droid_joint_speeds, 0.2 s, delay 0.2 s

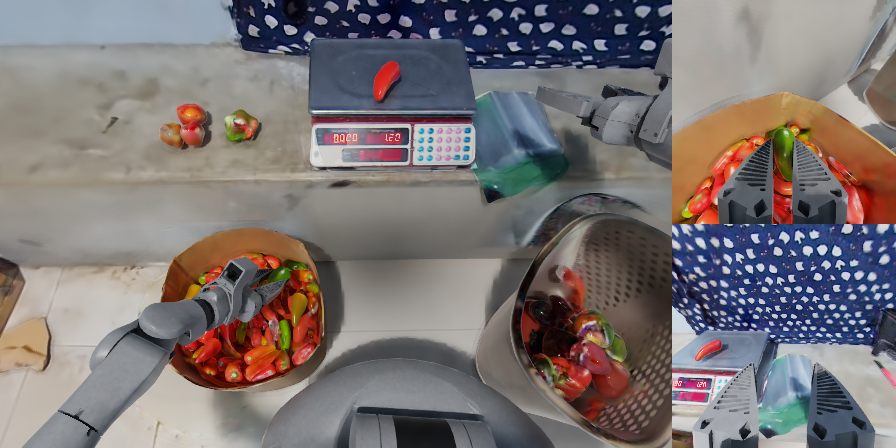R joints -6 -51 -25 -111 100 -55 -52, 719 -221 685, 85 11 -52, 12 -99 -2, 101. L joints 54 63 23 -96 -44 27 -18, 513 303 274, 55 -36 -76, -54 -84 0, 33. Base. Camera 237 140 1117, 46 3 -89, 6 -100 0

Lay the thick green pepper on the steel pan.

[0.00, 0.00, 0.00, 0.00, 0.00, 0.00, 0.00, 0.15, 0.07, 0.23, -0.41, -0.45, -0.48, 0.42, 0.23, 0.76, 0.000, 0.000, 0.00]
